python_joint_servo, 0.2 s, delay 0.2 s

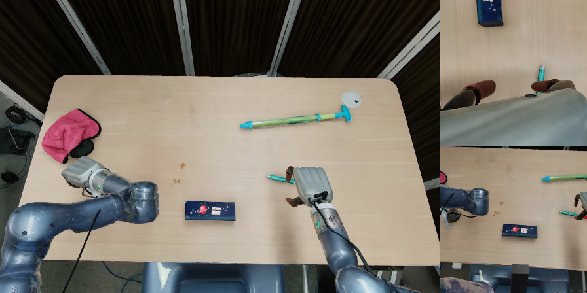R joints 25 -79 29 -120 -23 63 -73, 381 -202 163, 2 44 -90, 100 -3 0, 46, tips -6 92 122, -15 131 143, -20 84 86, -32 86 70, -46 89 58. L joints -70 -101 -22 -65 -38 96 59, 393 368 110, 0 1 -100, 52 86 1, 75, tips 3 80 132, 16 142 142, 21 81 89, 33 83 70, 50 84 62. Camera 217 -14 892, 36 2 -93, 5 -100 0
right.servo_j([0.431, -1.377, 0.513, -2.100, -0.400, 1.105, -1.272])
right.gripper.move(0.046)
right.move_thumb(-0.006, 0.092, 0.122)
right.move_index(-0.015, 0.131, 0.143)
right.move_middle(-0.020, 0.084, 0.086)
right.move_ring(-0.032, 0.086, 0.070)
right.move_little(-0.046, 0.089, 0.058)
left.servo_j([-1.215, -1.763, -0.390, -1.136, -0.669, 1.676, 1.028])
left.gripper.move(0.075)
left.move_thumb(0.003, 0.080, 0.132)
left.move_index(0.016, 0.142, 0.142)
left.move_middle(0.021, 0.081, 0.089)
left.move_ring(0.033, 0.083, 0.070)
left.move_little(0.050, 0.084, 0.062)

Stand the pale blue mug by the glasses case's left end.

right.servo_j([0.314, -1.289, 0.533, -2.000, -0.497, 0.907, -1.157])
right.gripper.move(0.045)
left.servo_j([-1.215, -1.764, -0.390, -1.136, -0.669, 1.677, 1.028])
left.gripper.move(0.053)
left.move_index(0.016, 0.141, 0.142)
